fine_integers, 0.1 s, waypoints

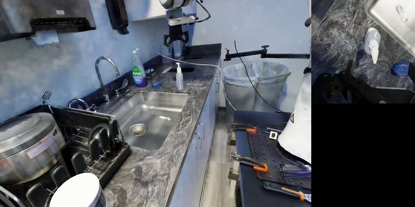R 519 -398 241, -1 0 -100, 84 54 0, 87. Camera 294 536 402, 36 -81 -46, -93 -34 -14
51934,-39760,24142,-15040,-27519,19,8739

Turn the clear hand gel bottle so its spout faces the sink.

51722,-39944,18730,-13827,-28213,37,7060
